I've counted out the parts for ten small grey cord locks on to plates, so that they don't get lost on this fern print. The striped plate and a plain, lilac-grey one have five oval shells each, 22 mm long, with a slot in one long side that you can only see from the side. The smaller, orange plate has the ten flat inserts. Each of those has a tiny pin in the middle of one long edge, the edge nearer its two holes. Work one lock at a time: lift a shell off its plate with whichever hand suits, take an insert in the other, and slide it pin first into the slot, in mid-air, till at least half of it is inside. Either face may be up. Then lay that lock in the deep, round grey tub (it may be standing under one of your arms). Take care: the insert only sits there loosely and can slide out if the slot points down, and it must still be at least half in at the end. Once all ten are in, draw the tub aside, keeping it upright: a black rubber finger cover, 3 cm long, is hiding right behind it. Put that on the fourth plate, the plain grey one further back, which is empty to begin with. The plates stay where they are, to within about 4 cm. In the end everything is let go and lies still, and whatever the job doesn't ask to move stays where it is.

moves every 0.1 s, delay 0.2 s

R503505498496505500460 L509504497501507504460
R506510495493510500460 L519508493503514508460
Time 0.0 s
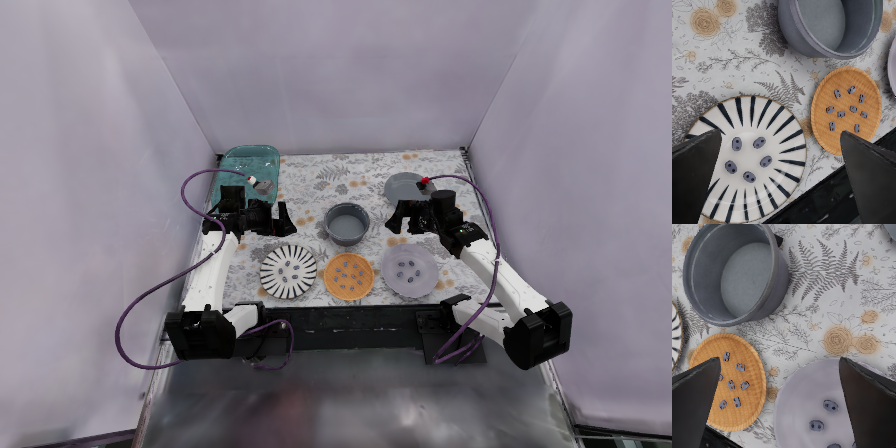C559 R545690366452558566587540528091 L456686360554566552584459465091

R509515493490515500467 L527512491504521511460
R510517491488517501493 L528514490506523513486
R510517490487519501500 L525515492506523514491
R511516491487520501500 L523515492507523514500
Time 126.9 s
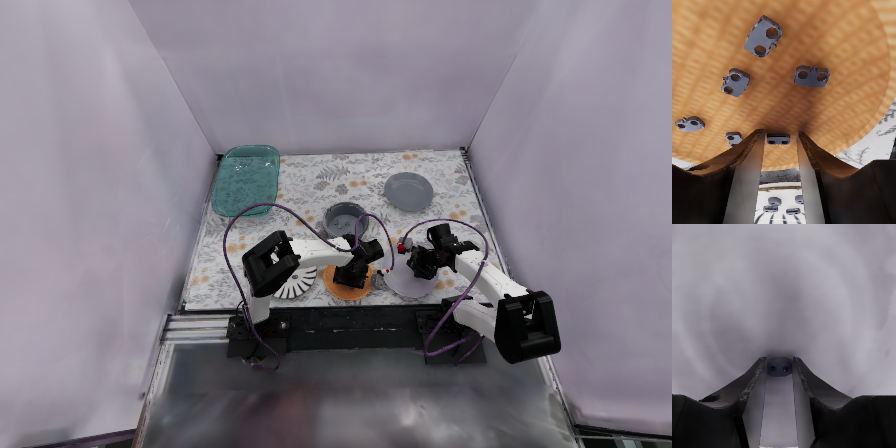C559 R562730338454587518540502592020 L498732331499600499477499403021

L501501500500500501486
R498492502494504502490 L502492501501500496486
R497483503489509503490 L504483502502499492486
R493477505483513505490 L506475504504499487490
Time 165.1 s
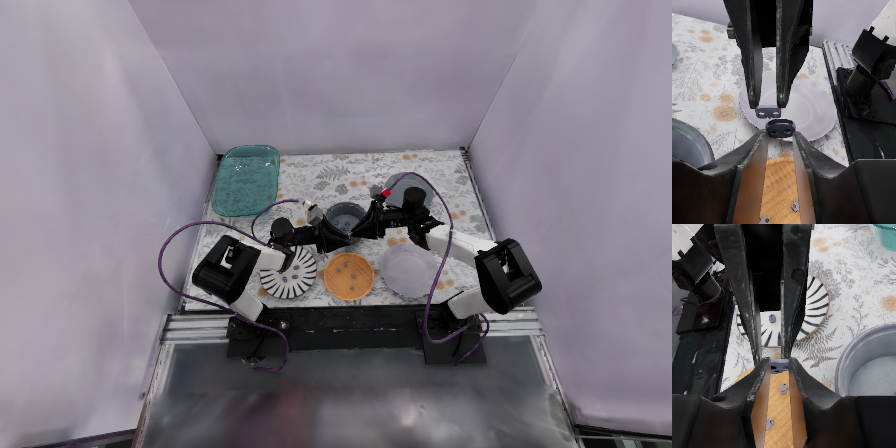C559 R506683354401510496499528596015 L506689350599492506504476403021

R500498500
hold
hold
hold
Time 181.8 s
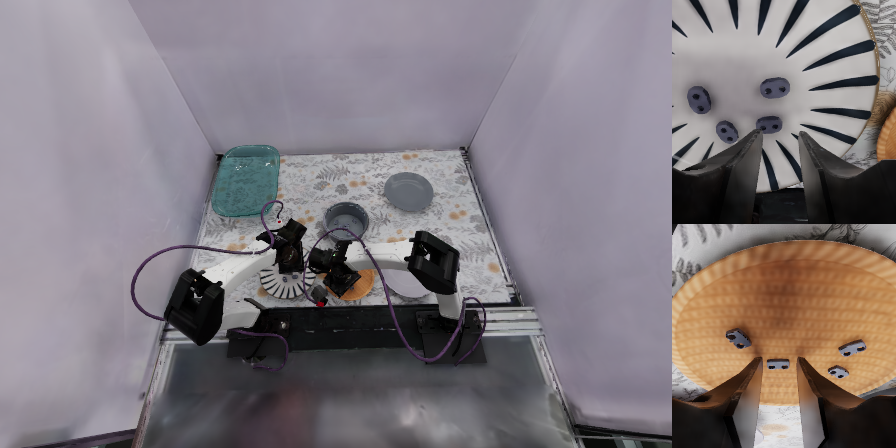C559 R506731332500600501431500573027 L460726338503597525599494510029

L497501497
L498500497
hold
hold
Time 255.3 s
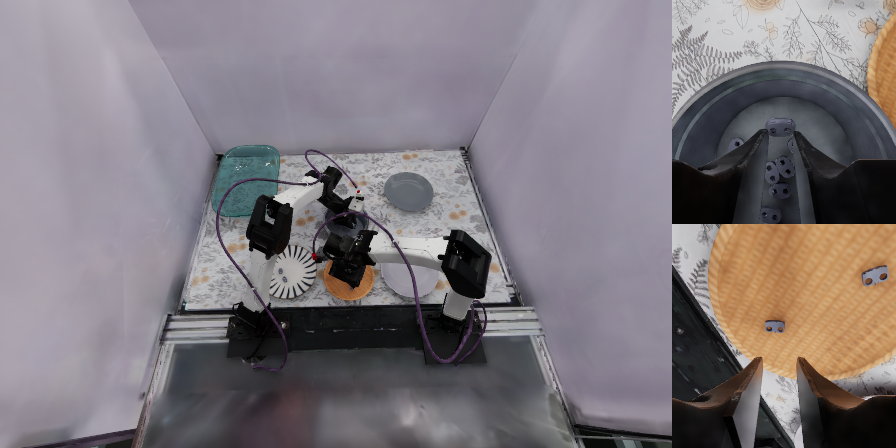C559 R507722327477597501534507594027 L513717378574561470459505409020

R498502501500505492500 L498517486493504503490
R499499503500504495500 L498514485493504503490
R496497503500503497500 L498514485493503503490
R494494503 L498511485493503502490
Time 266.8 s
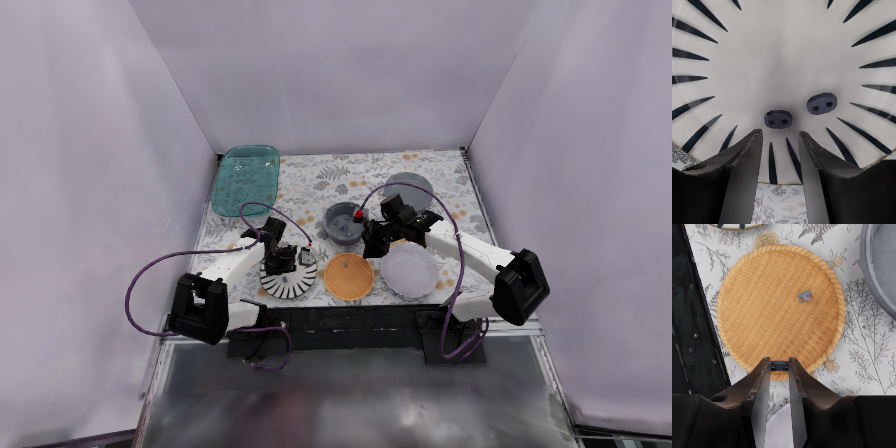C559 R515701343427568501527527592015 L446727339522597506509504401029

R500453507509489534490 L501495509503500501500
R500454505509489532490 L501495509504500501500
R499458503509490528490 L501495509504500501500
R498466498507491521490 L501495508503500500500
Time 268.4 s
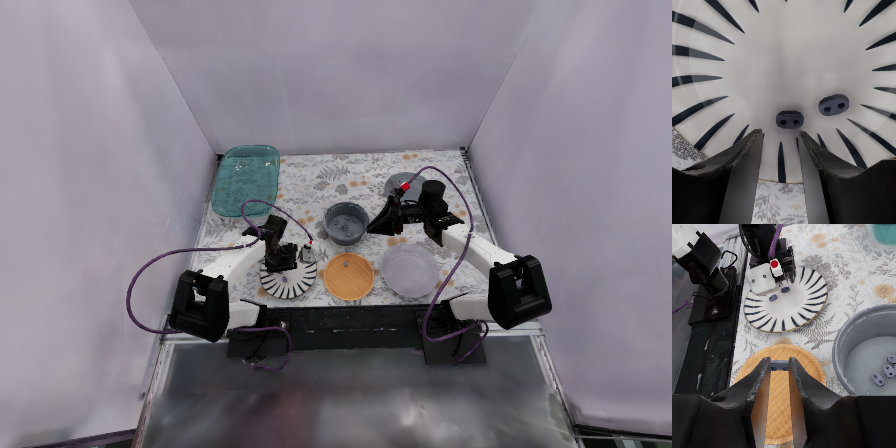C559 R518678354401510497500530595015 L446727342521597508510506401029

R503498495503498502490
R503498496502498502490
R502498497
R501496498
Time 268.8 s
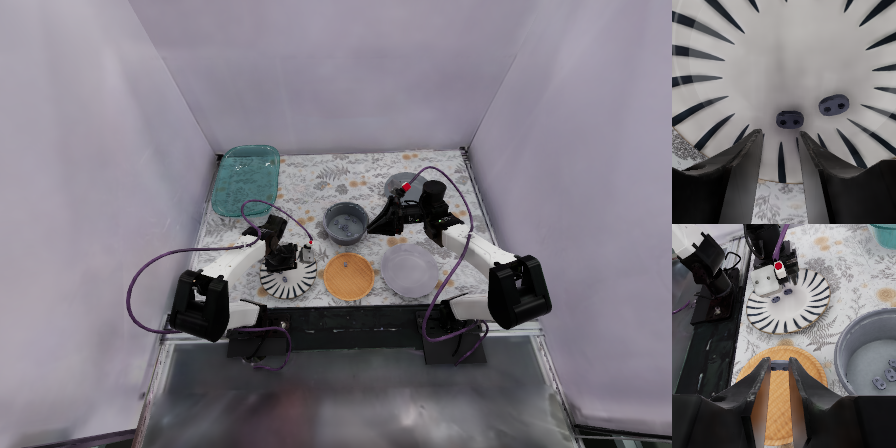C559 R518678353401509495498530596015 L446727342521597508510506401029

R500496499
R500498499
hold
hold
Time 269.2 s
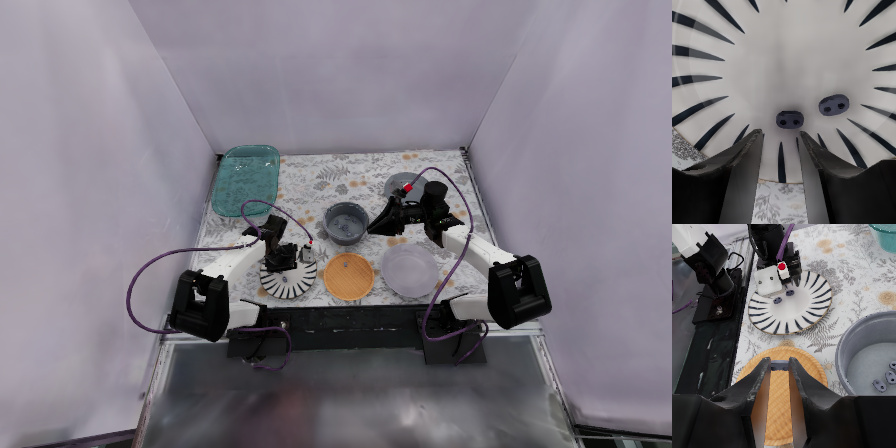C559 R518678353400508494496528596015 L446727342521597508510506401029

hold
hold
hold
hold
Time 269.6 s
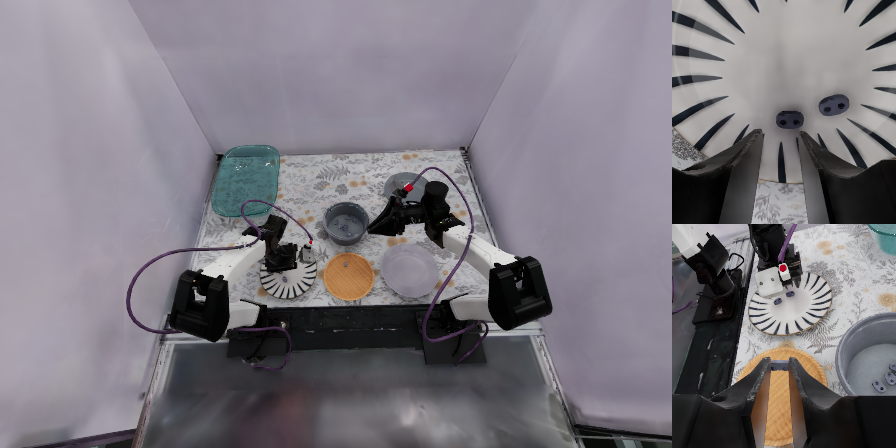C559 R518677353400507494496528596015 L446727342521597508510506401029

L500501498499497500500
L501501497498493500500
L501502497497493500500
L500503497497495500500
L499505497496497501500
L499507496495498502500
L499508495495499502500
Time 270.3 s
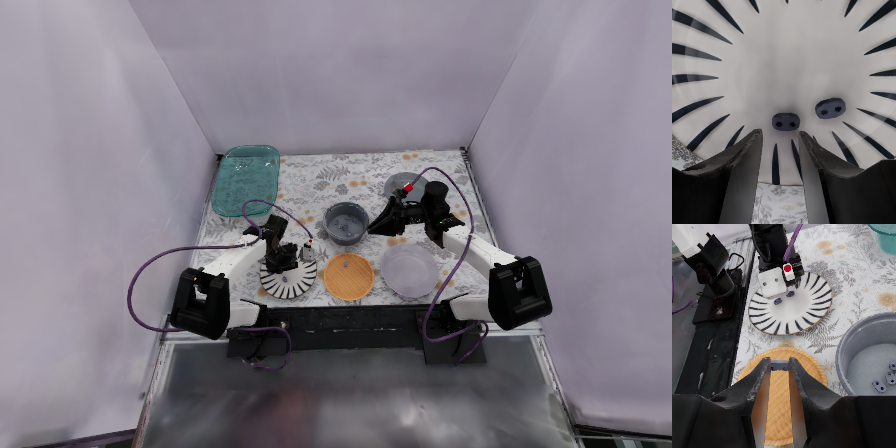C559 R518677353400508494496528596015 L447727341521598506515503401029

L499507496495499502500
L499504497
L499502498
hold
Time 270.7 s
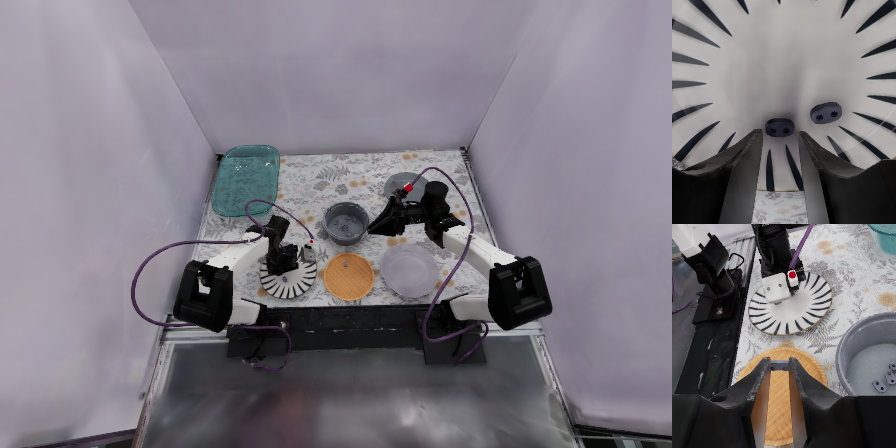C559 R518677353400508494496528596015 L446730340519598501515498401029

hold
hold
L499500499500499500471
L499501499500499500471
L499501499500500500480
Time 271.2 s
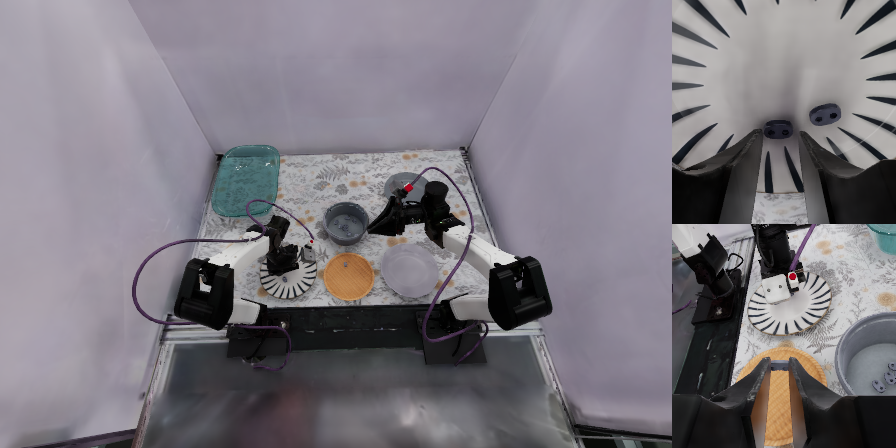C559 R518677353400508494497528596015 L446730340519598501516498401025

L499501499500500500480
R497497501 L505488500500500494480
R493493502501500500490 L512475500500499487490
R491490503 L523467502500500479490
R489486504503500500490 L530464503500500473490
R487482505503499500490 L536470501498501470490
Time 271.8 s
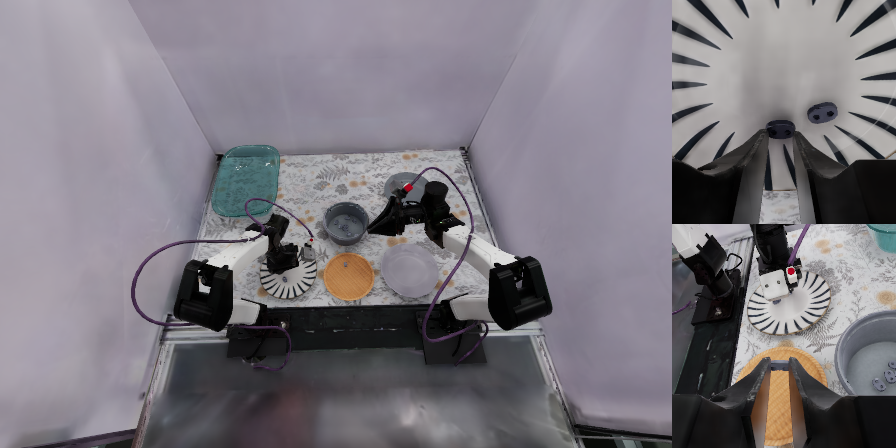C559 R518677353400508495498529596015 L448727340523597501517497402021

R486478506504499501490 L540473499497502468490
R486482507505499501490 L543474500498502467490
R487489505504500501490 L545472502500502466490
R487496505 L546471504501501466490
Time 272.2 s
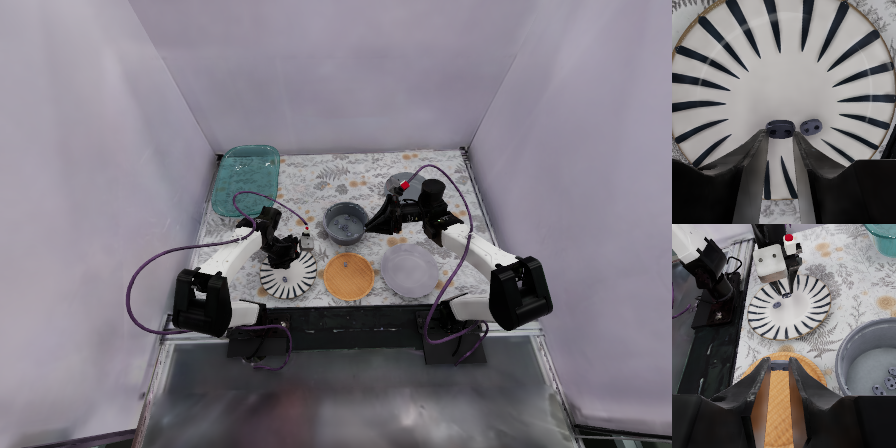C559 R516675353400509495498528596015 L456719341546589501519492402021

R487498505503500501490 L547470507502500465490
R486500505504500501490 L547469509502499465490
R486501504504500501490 L547469509502499465490
R487502503504499501490 L547471506501500465490
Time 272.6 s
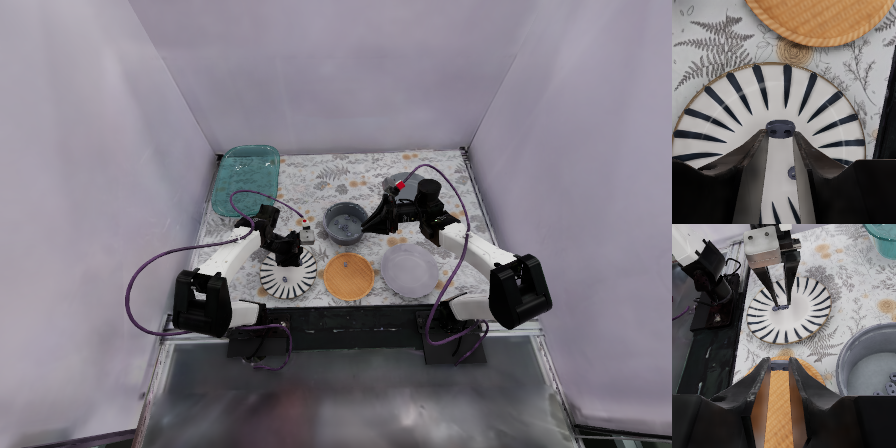C559 R513675353401509495498528596015 L467713342568574500515486402021

R489502503504499502490 L547471504501500464490
R491503503504500502490 L547469505501500464490
R492503502503500502490 L546467506502501464490
R493502501503500501490 L545463508503501464490
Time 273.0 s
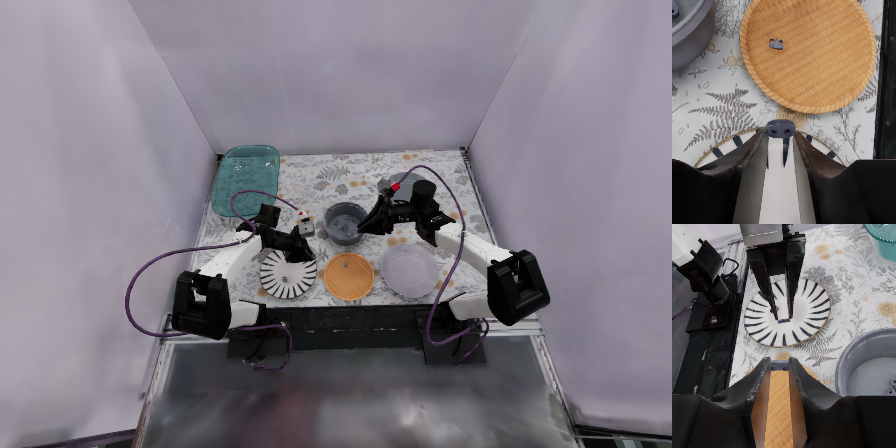C559 R510676353401509495498527596015 L478708344585552503515481403021

R493502501503499501490 L544461508504501464490
R493503501 L542458509505502464490
R493503501 L540458508505502465490
R494503501 L534462505505502469490
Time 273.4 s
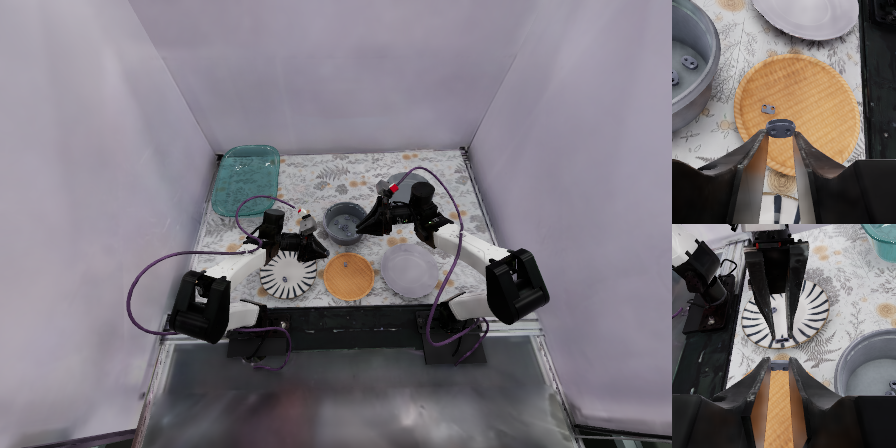C559 R510677353401509496498526597015 L488704346595530506513476404021

R494502500 L532462502505502471490
R494502500 L529461499506502473490
R494503500 L525462498507502475490
R495502501 L517466497507500480490
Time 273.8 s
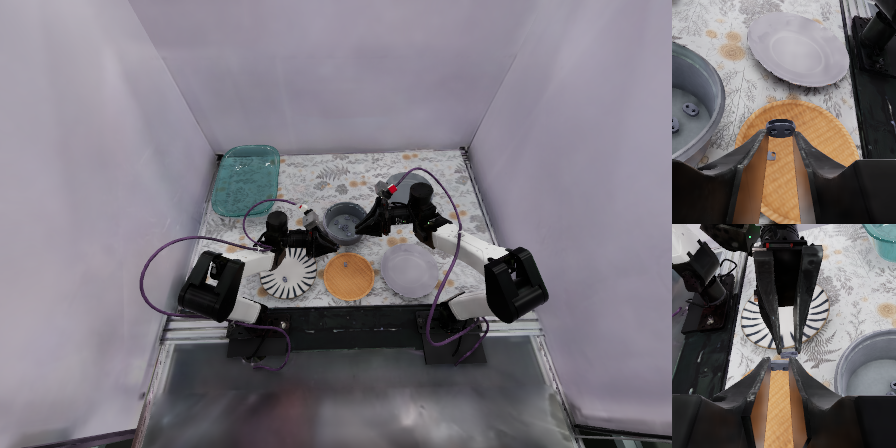C559 R509678353401509496498526597015 L498700349599510506509472404021

R495502501 L512470498508499485490
R494502500 L507473500508498490490
R494503500 L505479501506497494490
R494503500 L505484503504497496490
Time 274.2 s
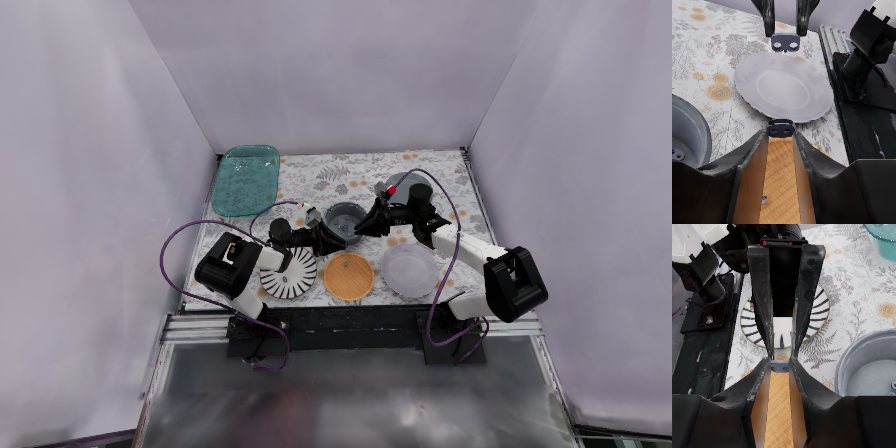C559 R508679353401509496498526597015 L504694349600495503502473404021

R494503500 L506484505505497496490
R494502500 L507483506505497497490
R494502500 L505485506505497497490
R495501501 L503487506504497497490
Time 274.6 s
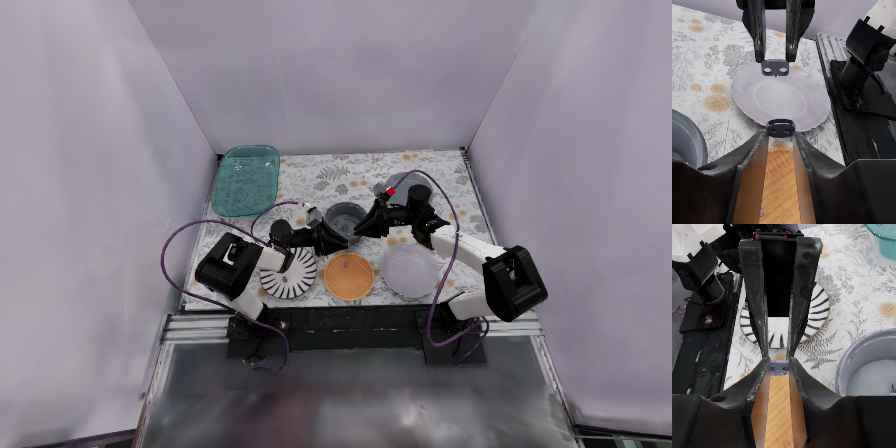C559 R508680353401509496498526597015 L505692348600493503501474403021

R496501501 L500489505505497497490
R496500501 L500490505505497498490
R496500501 L500490505505497498490
R496500500 L500490505505497498490
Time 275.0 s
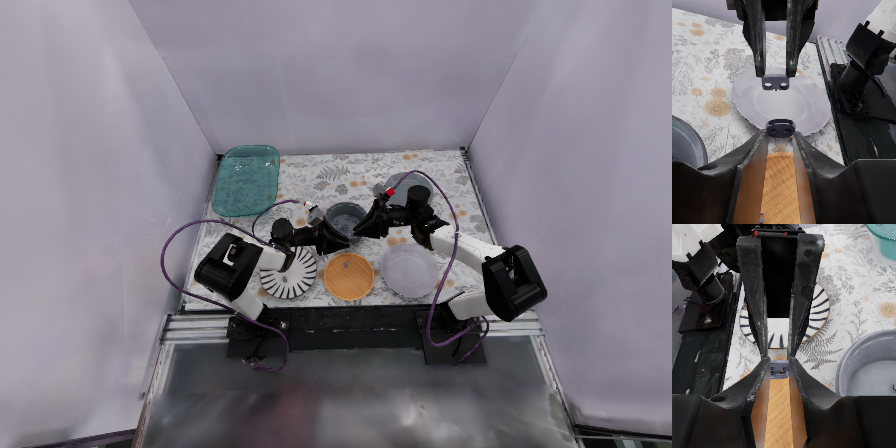C559 R508680353401509496498525597015 L506691349600493503501474403021

R497499500 L500490504505498497490
L500492503504499498490
L500495502503499499490
L500497501
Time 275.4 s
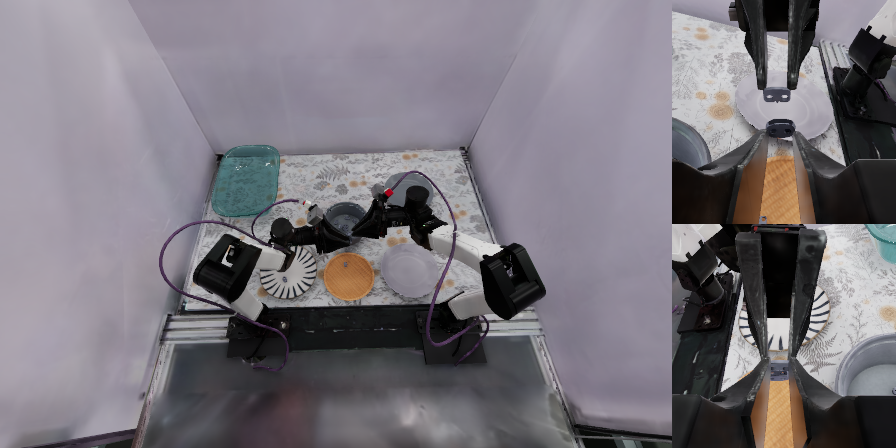C559 R506680353401509495497524597015 L506689349600492505503475403021

L500498500
hold
hold
hold
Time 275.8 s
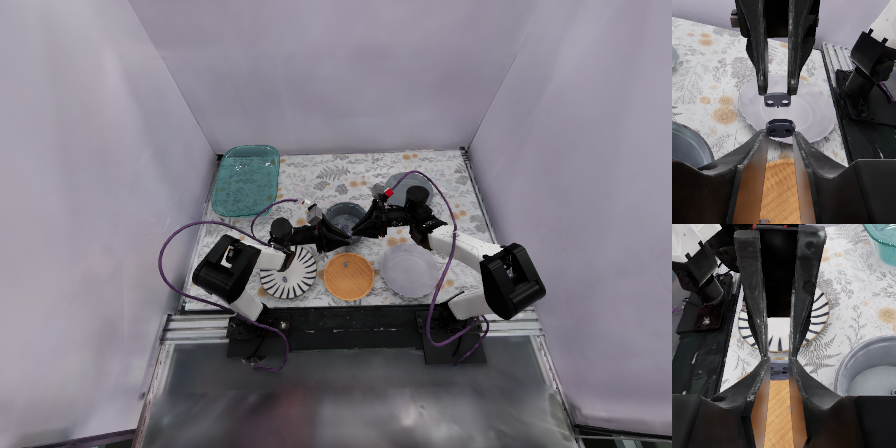C559 R506680353400508495497523597015 L506688350599491506503477403021

R500502499
R500504499
R499505498
R499506498
R499506498
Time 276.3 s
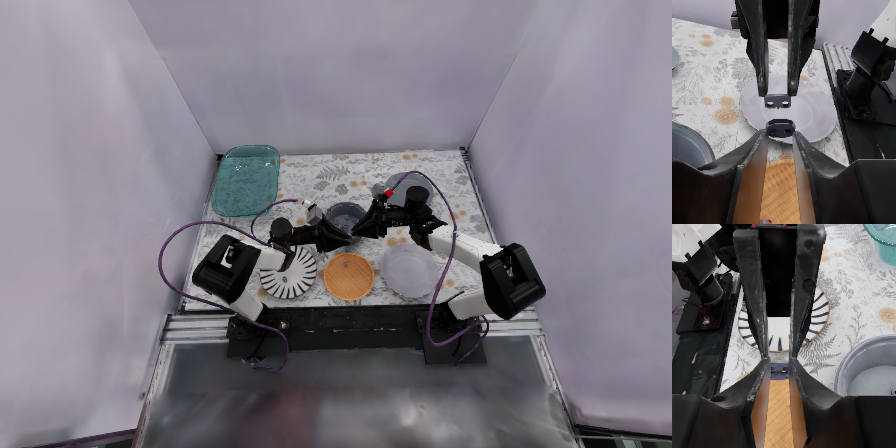C559 R506680353400508495497524597015 L506688350599491506503478403021

R499506499
R500506499
R499506498
R499505498
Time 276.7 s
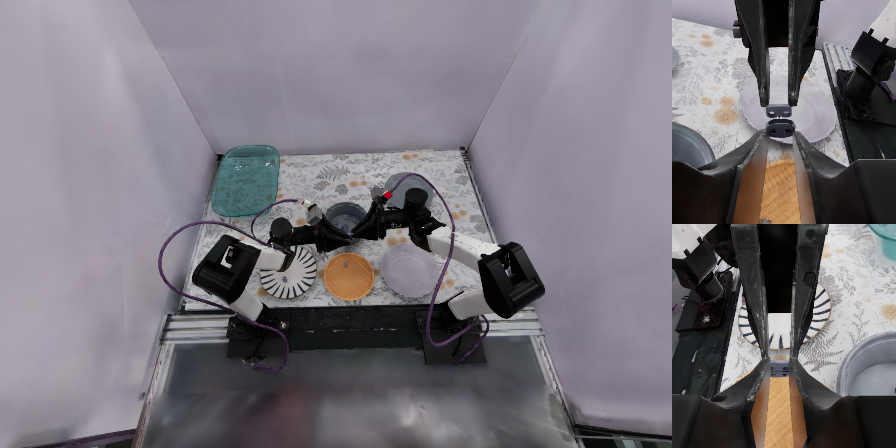C559 R506682352401509495497524597015 L506688350599491506503478403021

R499506498
R500506498
R500506498
R500505498
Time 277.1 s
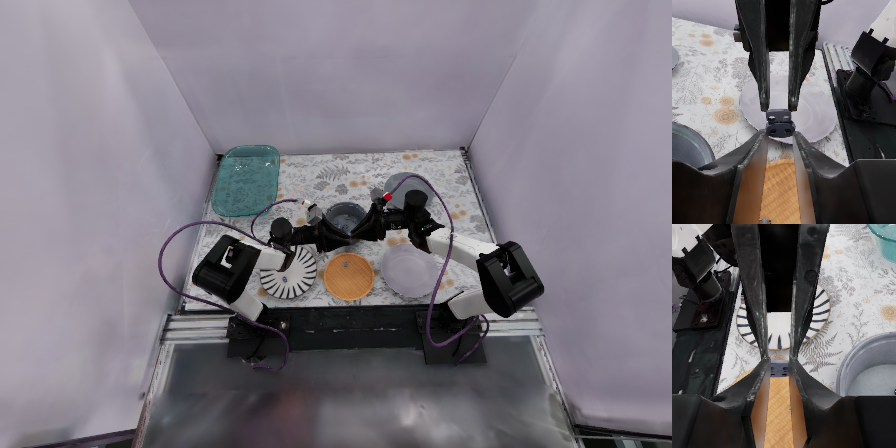C559 R506683352400508495497523597015 L506688350599491506503477403021

R500503499
R500503499
R500503499
R499503499
R499503499
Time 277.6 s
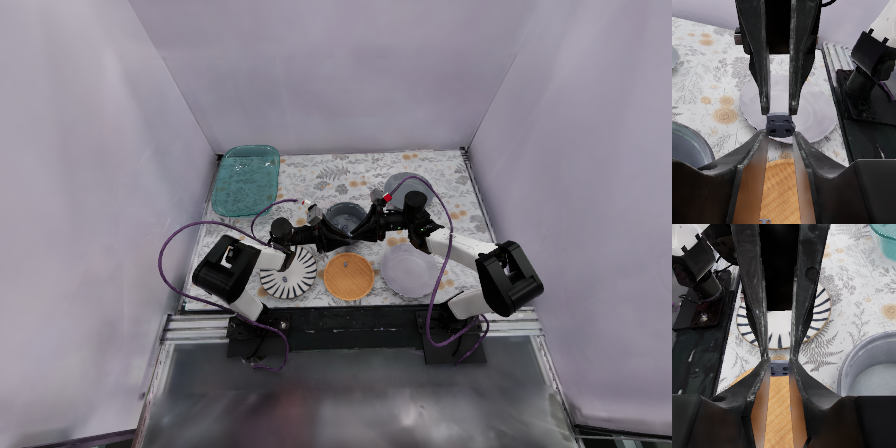C559 R506684352400508495497523597015 L506688350599491506503477403021

R499503499
R499503498
R499502498
R499502498
R499502499
R499502498
R499502499
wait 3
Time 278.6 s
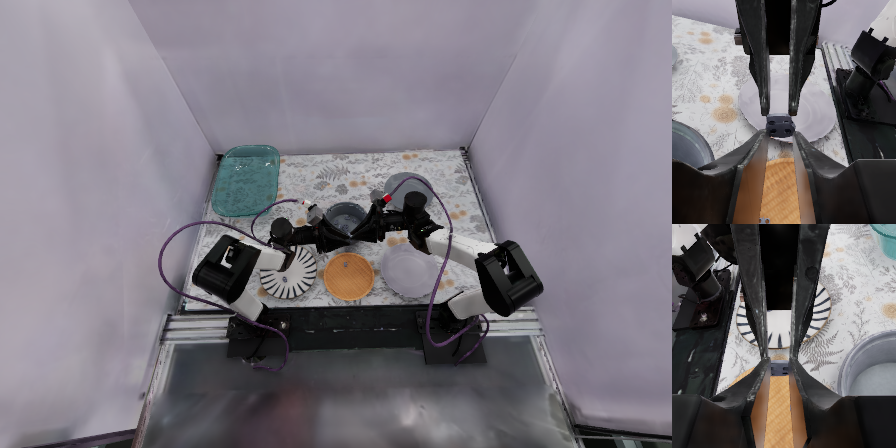C559 R506684351400508495497523597015 L506688350599491506503477403021

R500502499
R501504498
R501504498
R501504498
R501503499499500500514
R501503499499500499513
R502502499498500499512
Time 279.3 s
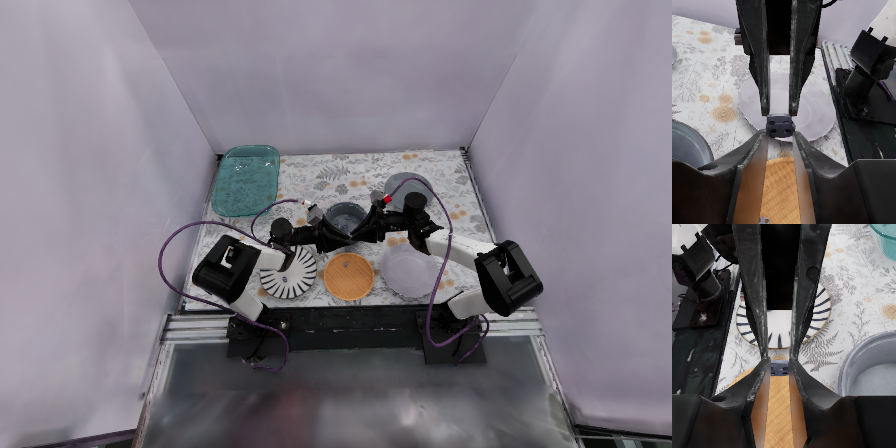C559 R506684351400508495497522597015 L506689350599491505503477403021

R504496503
R513494504501500494500 L497512503498503507490
R521491504502499488500 L493525506496506514490
R524489503505498481500 L489532514495505520490
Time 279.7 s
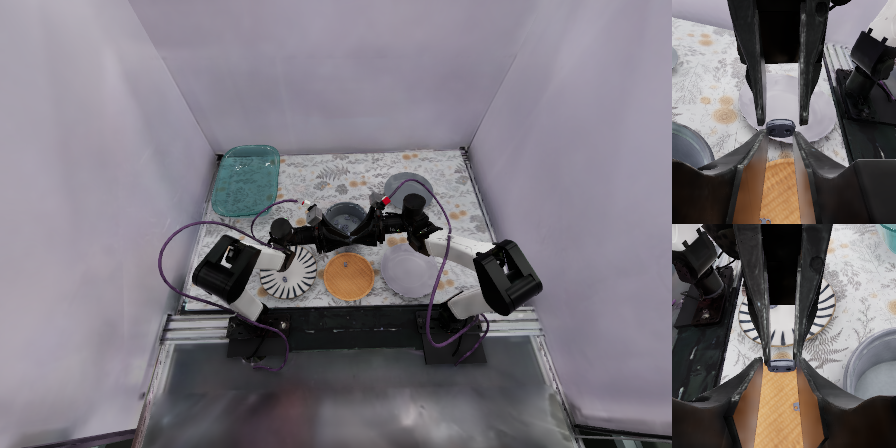C559 R505686350401509494496525597027 L506688350599491505503477403021

R525483502508497479500 L484537522495502523490
R525488496509496476500 L486532528496501525490
R527499493507497473500 L491526529498502526490
R527504491507497472500 L498519530500504526490
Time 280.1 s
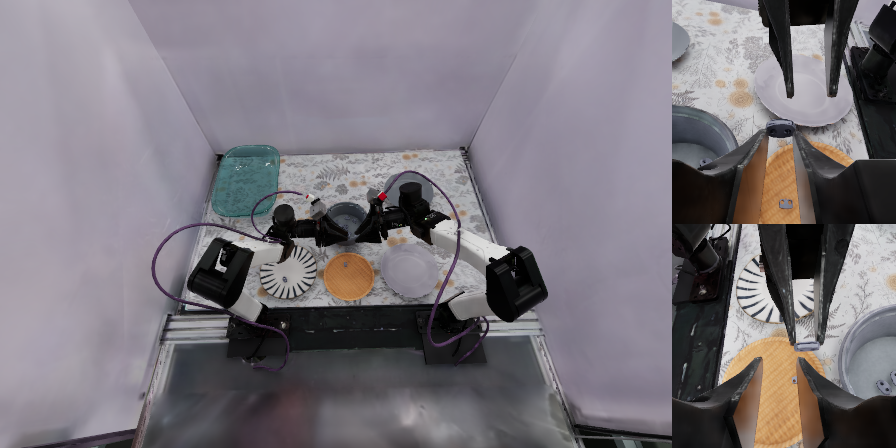C559 R509685351404526492498523597027 L505691356600505505506481402021

R526505491507497472500 L501520532501503527490
R519503493505497479500 L498530518496502523490
R518503494506497479500 L500543514494502524490
R518500496507497479500 L502545514494503525490
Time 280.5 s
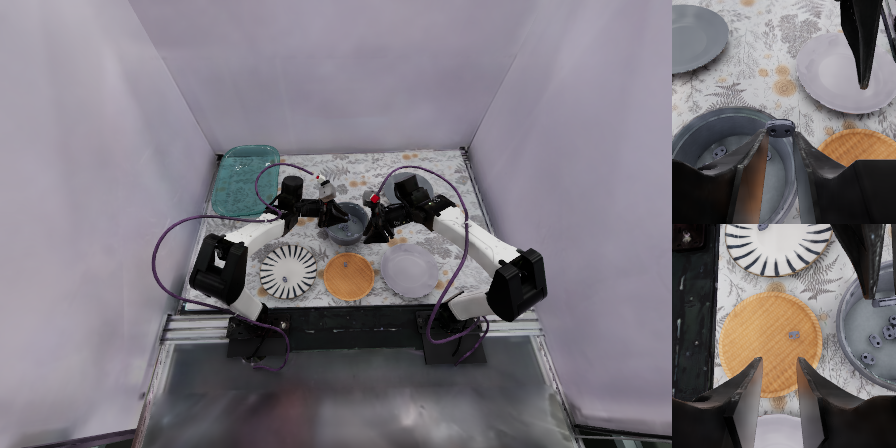C559 R515687349414551491501519598027 L506687371597522507509495400021

R516498497508497476500 L508545522497503526490
R516496497509497475500 L508547523499503526490
R517498497509497474500 L506555516499503526490
R519500498509498474500 L507559511498503525490
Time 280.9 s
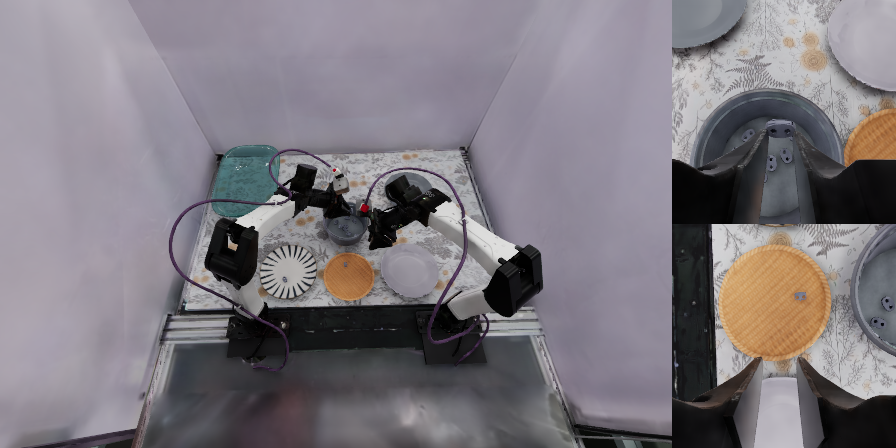C559 R519690345429569489501516599027 L509694381591541508509500400021

R519500499509498474500 L511558505498504519490
R519499500509498474500 L515554500498504514490
R515495503508499482500 L509540497497503509490
R514494503508500483500 L506535495496503506490
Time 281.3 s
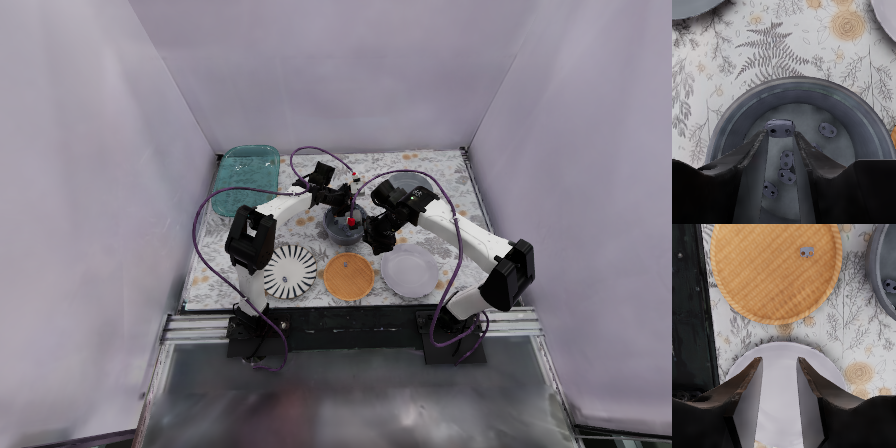C559 R523693342451587490499511599027 L514708387581558508506505400021

R514493504507501484500 L503530496496502503490
R510492504507500486500 L503528495496502502490
R509493503507501484500 L501531493494502502490
R511494502507501483500 L499532490493502503490
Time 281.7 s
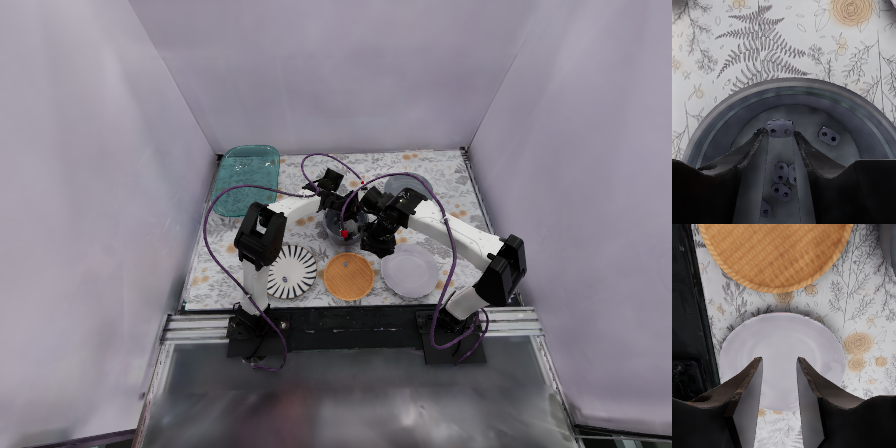C559 R526696340470595493497506600027 L517716386578563506504505400021

R509492502506502486500 L497531489492502503490
R509494503506502489500 L497530487492502503490
R508494504505503492500 L496528486492502503490
R506494504505503493500 L496527486492502503490
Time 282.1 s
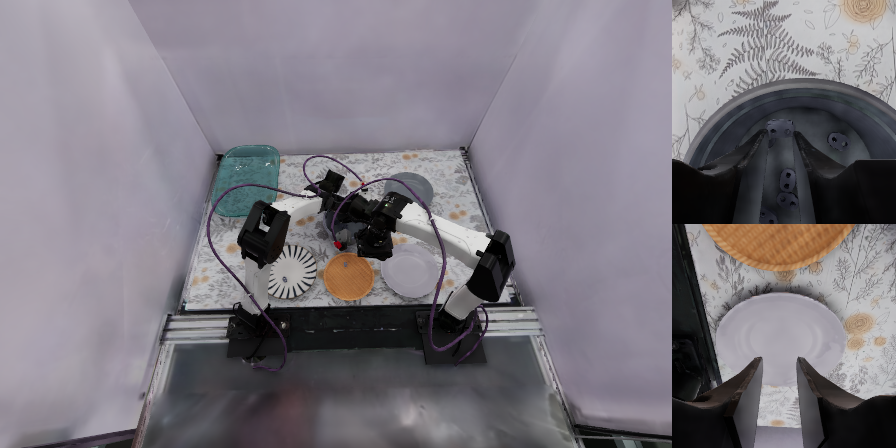C559 R529698339488599496494503600027 L517719387577563507505506400021

R505496503504503494500 L496527486492502503490
R504495503504503496500 L496526486492502503490
R503493504503503498500 L496527485492502503490
R502492504502503500500 L496527484492502503490
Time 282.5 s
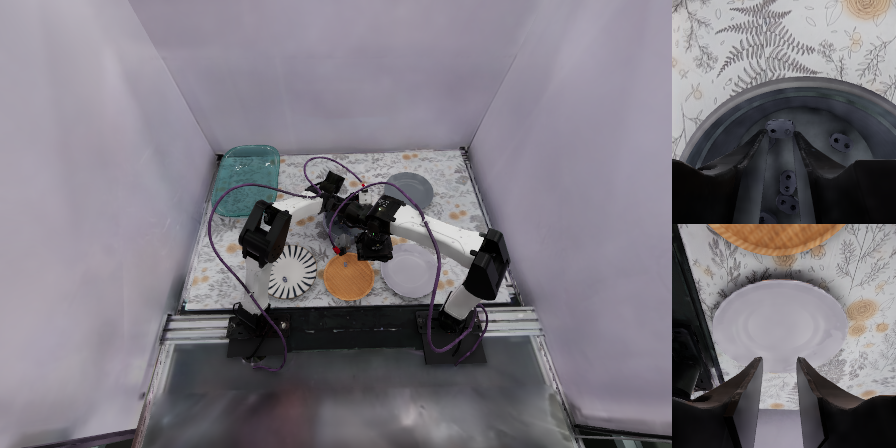C559 R530699338497600499493501600027 L517721387577563507505505400021

R502492504502503500500 L496526484492502503490
R501492504502503501500 L496525485492502503490
R501492504502503501500 L496523485492502503490
R500492504501502502500 L495522486492502503490
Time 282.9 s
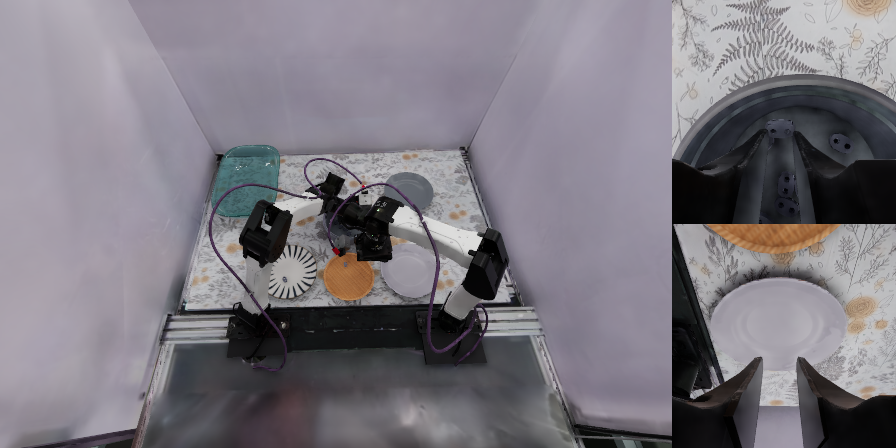C559 R531699338498600500494500600027 L517722387577563507504505400021

R499492504501502502500 L495522485492502503490
R498494503 L495522485492502503490
R499496501 L496520486492502503490
L497512489494502502490
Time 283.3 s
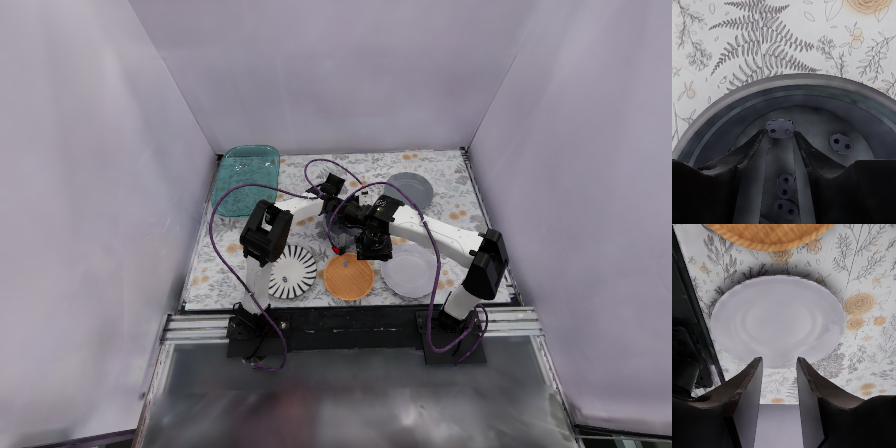C559 R531698339498600501495499600027 L517723387577563506504505400021

L499504492496502500490
L501498495
L501497496
L501497498
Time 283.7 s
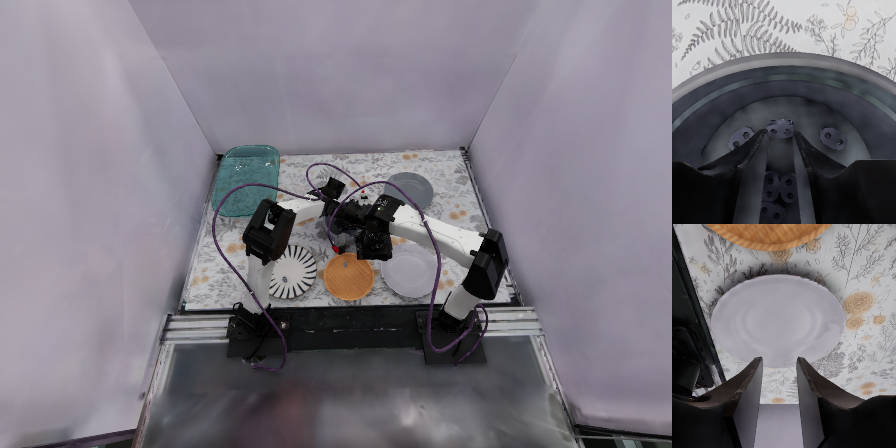C559 R530698339498600501495499600027 L516729384575566502504499400021

L501497499
L501497500
L500498501
L500498501
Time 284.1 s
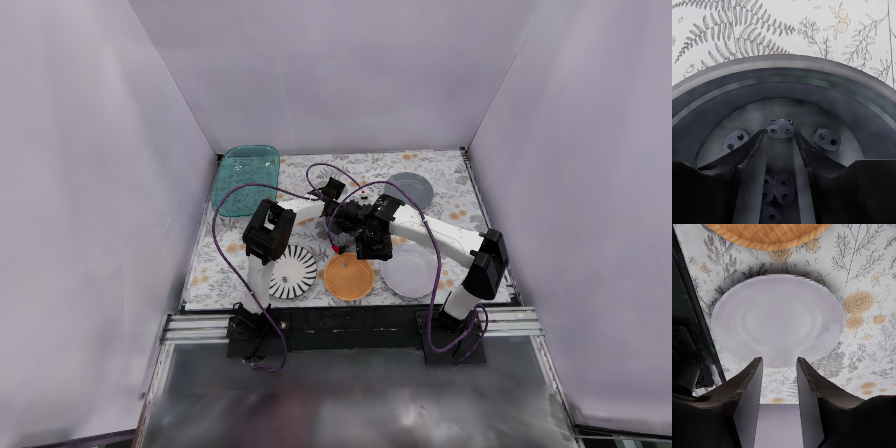C559 R530698339498600501495499600027 L516729383575566500502498400021

L500498501
L500498501
L500498501
L500498501
L500498501
L500498501
hold
L500498501
L500498501
L500498501
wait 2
L501498500501500500514
L501498500501500500509
L500497501500500500508
L500496501
R489508503 L496492498499499502500
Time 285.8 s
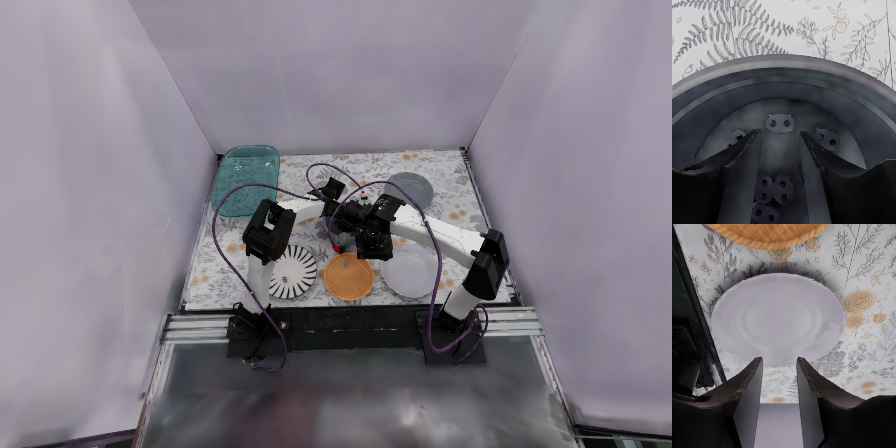C559 R531697339498600501496499600027 L516729383576565500502497400030

R477516505501500501500 L491488495497499503500
R467524508 L486480493497499505500
R459532510 L483473494497498506500
R455535509501499501500 L479466496498497507500
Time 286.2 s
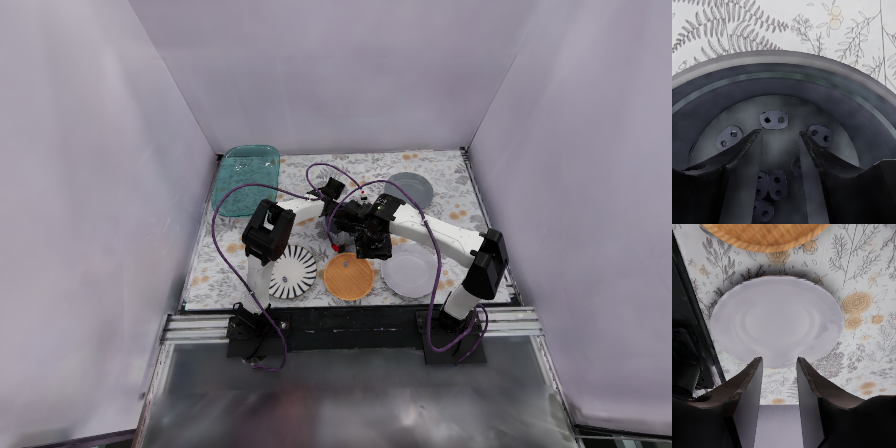C559 R529698340497600502497498600027 L515728381575567498502495400029

R453534509501499503500 L476460501499496508500
R458530508502499503500 L470458505500495508500
R462527507502500503500 L464459508501495508500
R465526506502500503500 L461461508501495508500
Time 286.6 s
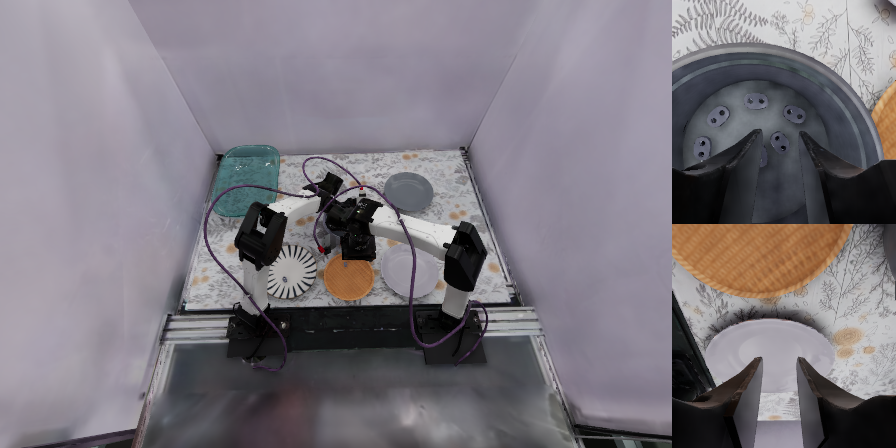C559 R519706342497600501496499600027 L511718378572569497503492400029

R467526504 L458465506500495509500
R469527504 L456467504500495509500
R470528504 L455469502500495509500
R477523502 L465479501500496507500
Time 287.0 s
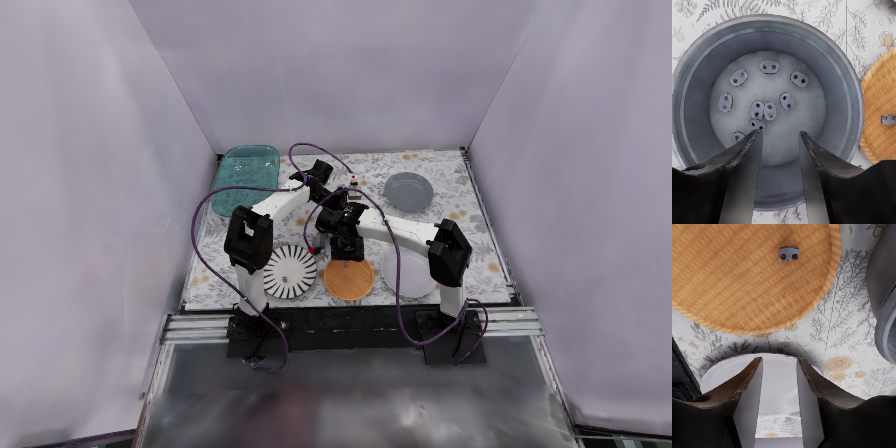C559 R511712344495600503497497600027 L502706380569573500507494400029

R478522502 L464480501501496507500
R479522501 L461481500501497507500
R477524501 L454477501501496508500
R481523500 L463479503502496507500
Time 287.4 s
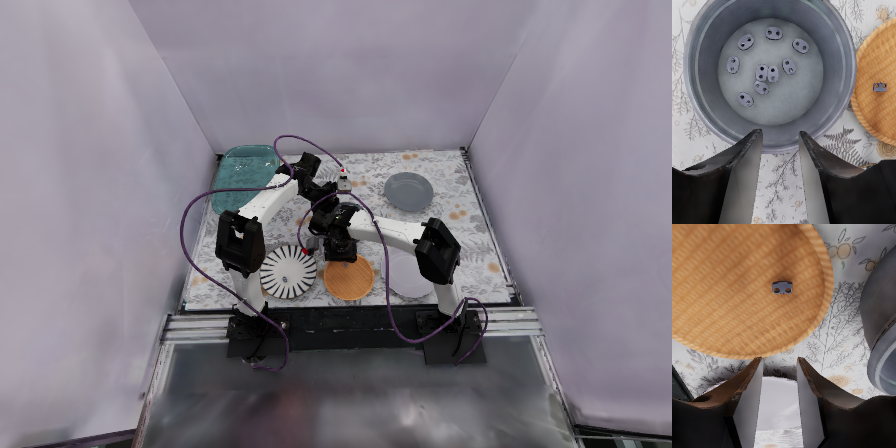C559 R506716345495600503497497600027 L494700380566575503511494401029

R485522498 L462482500502497507500
R487520498 L459487495500497508500
R488519499500499499500 L454489495499496508500
R488520498 L448490494500495509500
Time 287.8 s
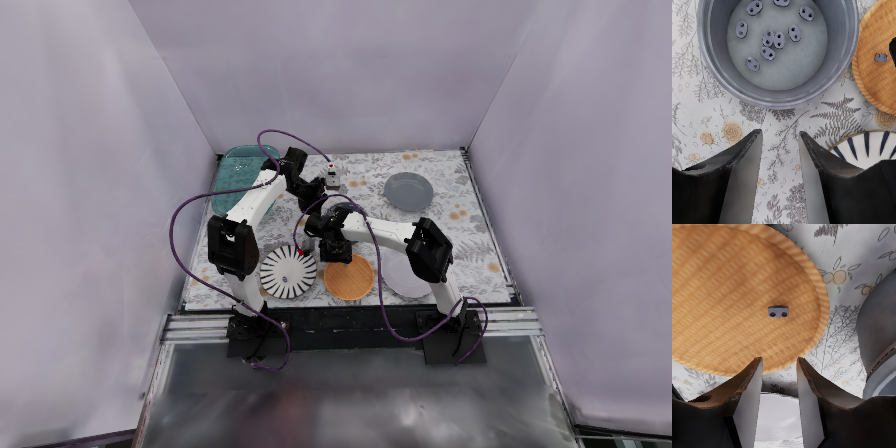C559 R502720346494600503498497600027 L482694380562578505514496401029

R490520498499498498500 L448491491500496509500
R491519497 L455493490500497509500
R492517496499498498500 L454499486498497510500
R491517496 L452504482496496511500
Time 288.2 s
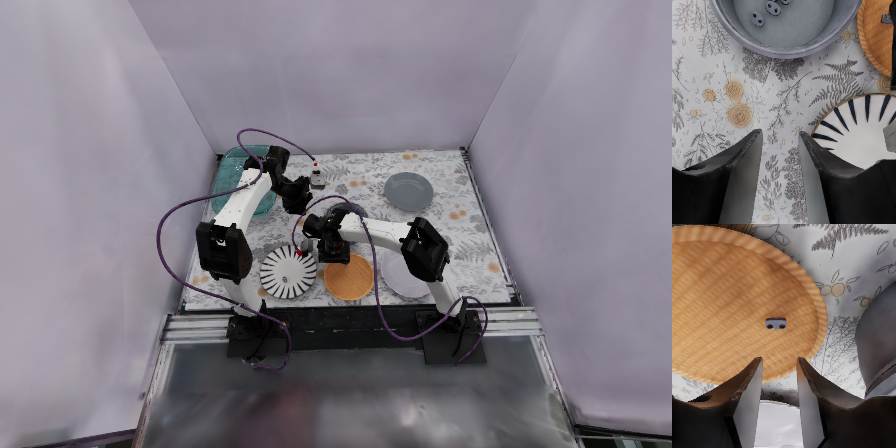C559 R501723347495600502498497600027 L469690378558581509519498402029

R492516496 L458507483495497510500
R492516496499498498500 L456509480496496510500
R493515496 L456510478496496510500
R493514496 L463511480496497509500
